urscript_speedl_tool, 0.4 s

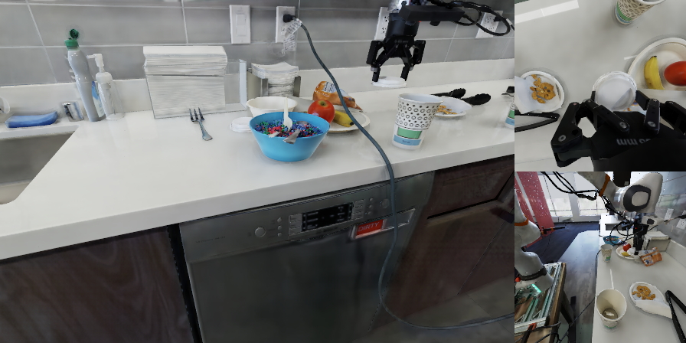R 379 132 747, 0 100 0, -99 0 -12, 83. Camera 248, 0 50 87, 100 0 0

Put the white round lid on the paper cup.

speedl(in_tool([0.107, 0.086, -0.047, 0.00, -0.02, -0.16]), a=5)
rq_move(81)
